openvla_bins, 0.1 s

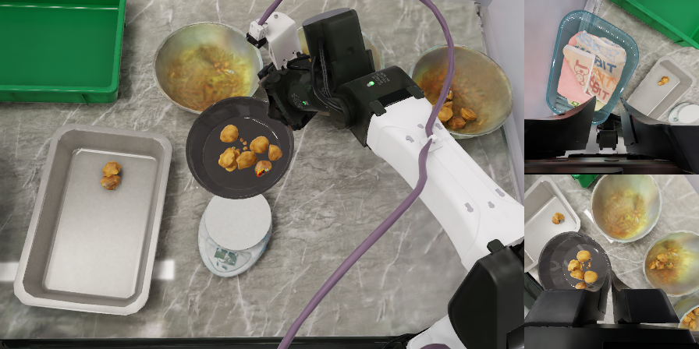R 15 -103 773, -61 -14 78, 63 -68 37, 4. L -477 2 638, -27 -9 96, 90 -37 22, 46. Camera 848, 8 -37 -93

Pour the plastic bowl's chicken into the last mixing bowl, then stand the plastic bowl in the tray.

126 103 128 145 139 122 0 128 128 128 128 128 128 143
